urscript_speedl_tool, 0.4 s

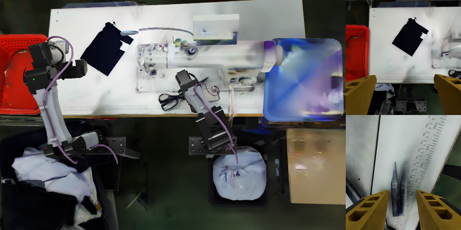R -4 1344 316, 19 98 5, 25 0 -97, 43. L -491 1055 400, -1 88 48, 100 1 1, 93. Camera 1679, -9 98 19, 100 9 0

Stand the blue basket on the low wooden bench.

speedl(in_tool([0.043, 0.041, -0.113, 0.01, 0.00, 0.00]), a=5) # right
rq_move(136) # right
speedl(in_tool([0.000, 0.000, 0.000, 0.00, 0.00, 0.00]), a=5) # left
rq_move(0) # left
